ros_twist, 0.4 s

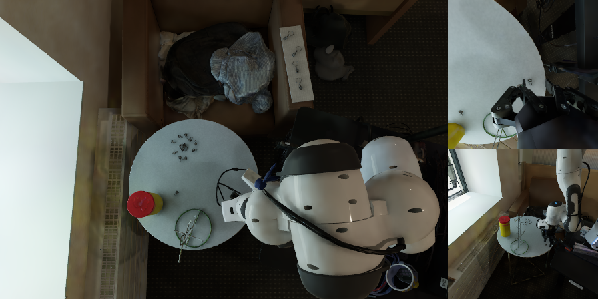R 276 129 -57, -2 0 -100, -94 33 2, 56. Camera 370 111 1011, 4 -15 -99, -96 -29 0

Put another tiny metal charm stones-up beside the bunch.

twist: {linear: {x: 0.000, y: 0.000, z: -0.006}, angular: {x: 0.00, y: -0.01, z: 0.01}}
gripper: {position: 0.056}
